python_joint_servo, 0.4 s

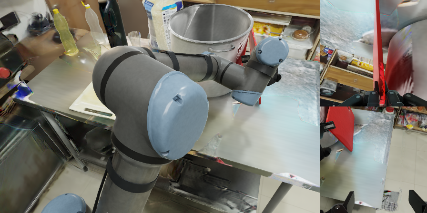R joints -71 -52 -112 -78 82 15, 370 -386 418, 48 1 -88, 3 -100 0, 88. L joints -124 -124 -85 -12 113 -215, 674 -158 241, 79 -6 -60, -9 97 -21, 9. Camera -118 4 773, 66 22 -72, 22 -97 -9
right.servo_j([-1.239, -0.914, -1.962, -1.353, 1.427, 0.258])
right.gripper.move(0.088)
left.servo_j([-2.160, -2.167, -1.487, -0.204, 1.973, -3.747])
left.gripper.move(0.009)

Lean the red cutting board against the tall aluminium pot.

left.servo_j([-2.158, -2.172, -1.483, -0.207, 1.974, -3.750])
left.gripper.move(0.000)
